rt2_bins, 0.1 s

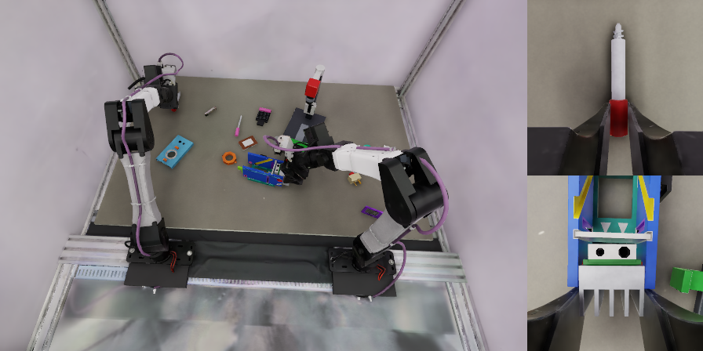R 276 -76 51, 15 68 -72, 98 -22 -1, 49. L 600 385 18, 70 -2 -71, -3 -100 0, 18. Camera -192 -1 869, 49 1 -87, 4 -100 2

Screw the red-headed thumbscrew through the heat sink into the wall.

0 128 128 128 128 128 128 155 127 126 136 121 126 127 246
